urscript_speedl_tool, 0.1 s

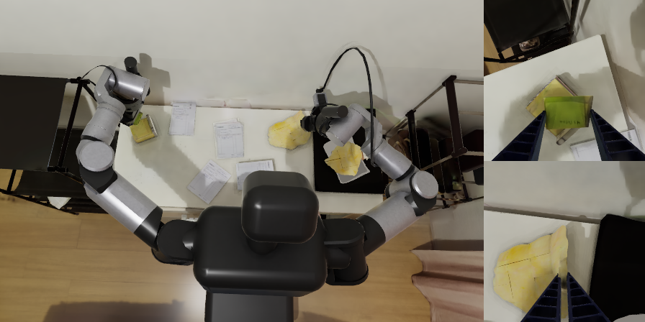R 263 1119 498, -23 85 46, 97 17 17, 9. L -382 1096 511, -24 96 9, 34 -1 94, 57. Camera 1189, 1 96 30, 100 -1 0

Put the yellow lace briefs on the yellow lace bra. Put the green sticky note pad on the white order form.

speedl(in_tool([-0.005, 0.005, -0.012, 0.00, 0.00, 0.00]), a=5) # right
rq_move(255) # right
speedl(in_tool([0.000, -0.003, 0.000, 0.00, 0.00, 0.00]), a=5) # left
rq_move(132) # left
